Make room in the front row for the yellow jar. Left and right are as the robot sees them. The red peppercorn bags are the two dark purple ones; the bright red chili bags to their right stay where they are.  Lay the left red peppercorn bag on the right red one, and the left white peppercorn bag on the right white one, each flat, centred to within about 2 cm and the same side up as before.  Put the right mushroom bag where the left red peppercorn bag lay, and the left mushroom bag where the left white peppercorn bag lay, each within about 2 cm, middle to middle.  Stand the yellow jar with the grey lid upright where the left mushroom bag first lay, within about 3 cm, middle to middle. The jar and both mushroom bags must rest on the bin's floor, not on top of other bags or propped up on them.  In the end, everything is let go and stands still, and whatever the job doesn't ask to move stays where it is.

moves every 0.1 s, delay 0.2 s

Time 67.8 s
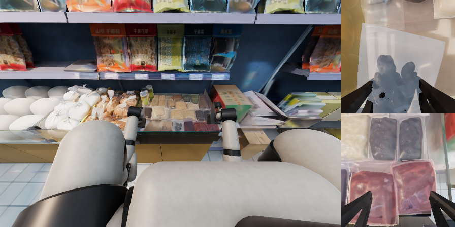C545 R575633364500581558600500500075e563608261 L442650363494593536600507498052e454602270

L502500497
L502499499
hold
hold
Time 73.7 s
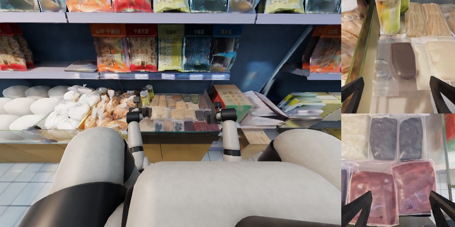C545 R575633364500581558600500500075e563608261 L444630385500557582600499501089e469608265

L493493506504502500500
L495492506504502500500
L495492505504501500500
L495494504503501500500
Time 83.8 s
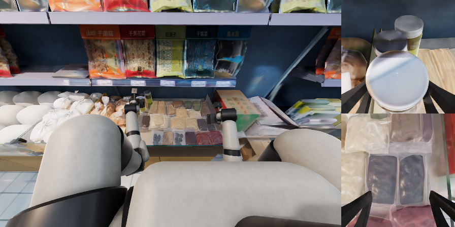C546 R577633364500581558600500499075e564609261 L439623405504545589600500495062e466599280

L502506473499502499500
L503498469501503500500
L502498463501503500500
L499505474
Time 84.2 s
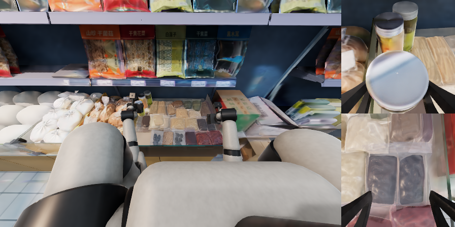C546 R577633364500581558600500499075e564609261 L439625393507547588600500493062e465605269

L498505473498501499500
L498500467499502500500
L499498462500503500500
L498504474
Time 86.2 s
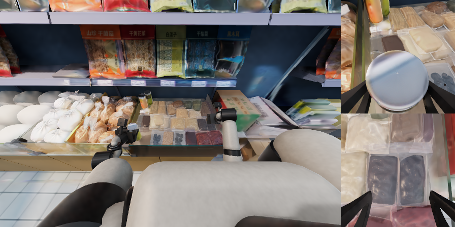C546 R577633364500581558600500499075e564609261 L443629339521547586597498478062e454603213

L497510497e496496496
L497509497e495496497
L498507498
L500506498
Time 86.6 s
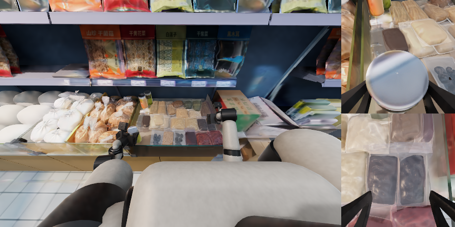C546 R577633364500581558600500499075e564609261 L441634338519548586598499479062e454602211

L499505498
L498505498
L498505498
L498503499
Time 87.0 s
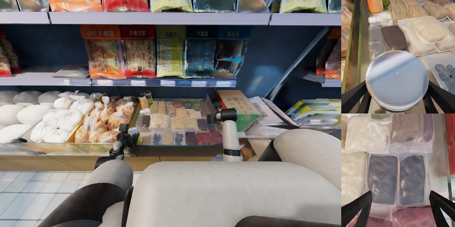C546 R577633364500581558600500499075e564609261 L442637337520547586598498479062e453602211

L498501499
L498500499
L498500499
L498500499
L498500499
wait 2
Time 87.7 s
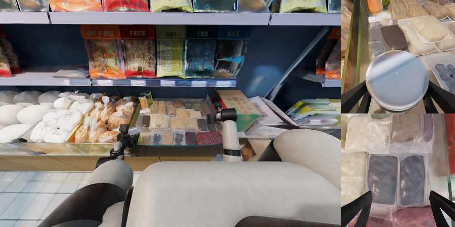C546 R577633364500581558600500499075e564609261 L442637337520547586598498479062e453602211

hold
L499499500500500500516
L499499500500500500516
L500499500500500500511
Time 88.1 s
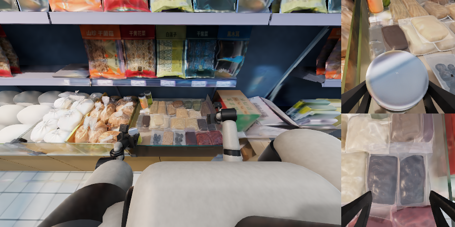C546 R577633364500581558600500499075e564609261 L442637337519547586598499479064e453602211

hold
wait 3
L497496488502500500500
L495494478504500500500
L495498474503500499500
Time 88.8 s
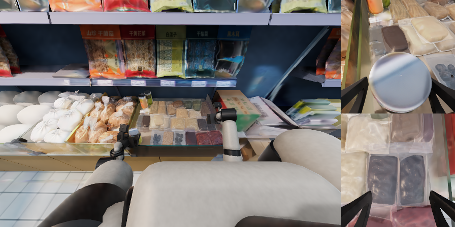C546 R577633364500581558600500499075e564609261 L441637337519546587598499479077e454602210

L500499485
L499496489502500498500
L499494489503500498500
L498495488
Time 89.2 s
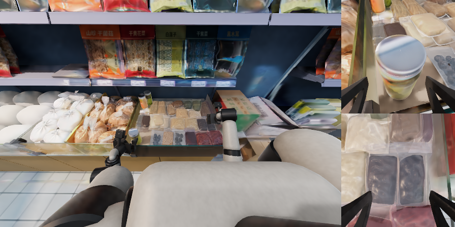C546 R577633364500581558600500499075e564609261 L439637330519543588598501479077e457599203

L499498488501500499500
L498495492
L497496492502499499500
L497496492
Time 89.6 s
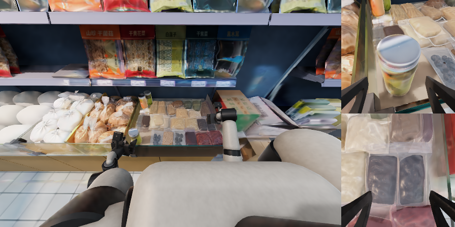C546 R577633364500581558600500499075e564609261 L439635326520540589598500478077e463600201

L497496492502499499500
L498496495
L498497497
L499497499
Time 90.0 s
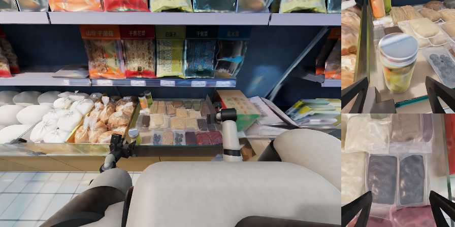C546 R577633364500581558600500499075e564609261 L438634323520538590598500479077e474603203

L499498499
hold
hold
hold
hold
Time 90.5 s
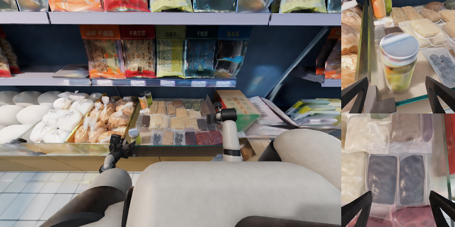C546 R576633364500581558600500499075e564609261 L438634323519538591598500479077e476603203

hold
hold
hold
hold
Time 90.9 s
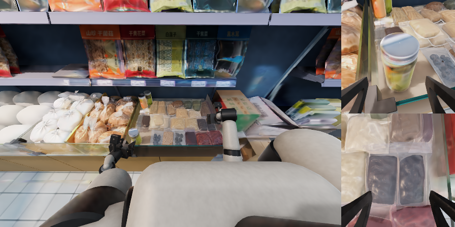C546 R576633364500581558600500499075e564609261 L438634323519538591598500479077e476603203

hold
hold
hold
hold
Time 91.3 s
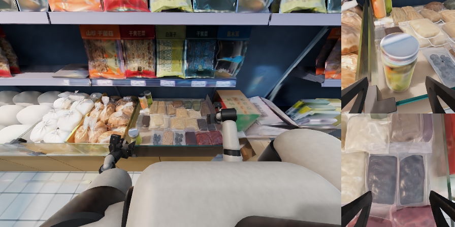C546 R576633364500581558600500499075e564609261 L438634323520538591598500479077e476603203

hold
hold
hold
hold
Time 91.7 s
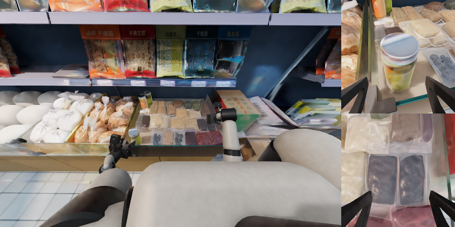C546 R576633364500581558600500499075e564609261 L438634323520538591598500479077e476603203

done
